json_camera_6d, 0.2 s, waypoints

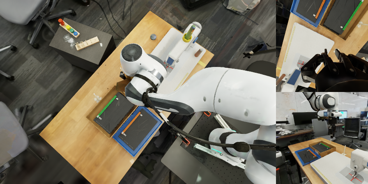R -25 -60 815, -1 21 98, -98 -19 3, 35. Camera 1007, 0 -19 -98
{"arm": {"position": [-0.025, -0.060, 0.815], "rotation": [-0.195, 0.959, -0.207, -0.981, -0.193, 0.027], "gripper": 0.035}}

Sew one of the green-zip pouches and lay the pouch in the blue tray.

{"arm": {"position": [-0.069, -0.038, 0.833], "rotation": [-0.327, 0.928, -0.176, -0.945, -0.326, 0.039], "gripper": 0.036}}
